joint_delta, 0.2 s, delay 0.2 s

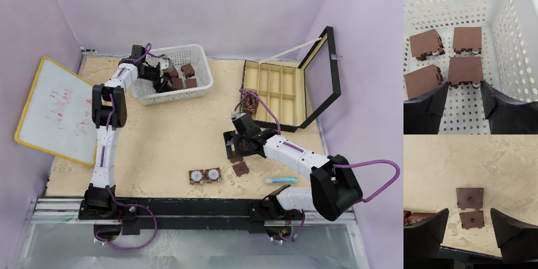R joints 33 73 37 -28 7 18, 219 -176 54, 42 13 -90, 23 -97 -3, 76. L joints -7 150 128 -37 57 60, 560 108 40, 15 -87 -47, -99 -14 -7, 57. Camera -186 12 975, 46 -4 -89, 0 -100 4

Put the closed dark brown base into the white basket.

R501501500495501501501 L503498484499513478459
